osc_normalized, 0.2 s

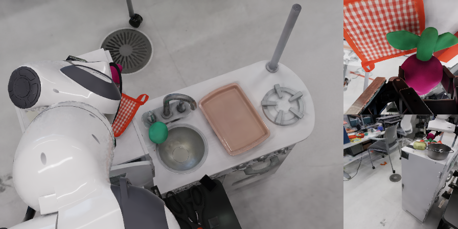R 612 -88 53, 34 -39 -86, 85 51 11, 52. Camera 96 -65 1054, 35 -13 -93, -34 -94 0

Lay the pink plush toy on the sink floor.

[-0.036, -0.127, 0.150, 0.069, 0.045, 0.180, 0.74]
